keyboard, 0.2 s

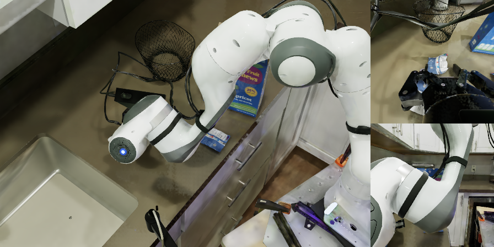R -92 1189 900, 15 59 79, 98 -2 -18, 80. Camera 1202, 0 81 58, 100 0 0

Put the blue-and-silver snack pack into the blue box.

> f3 s1
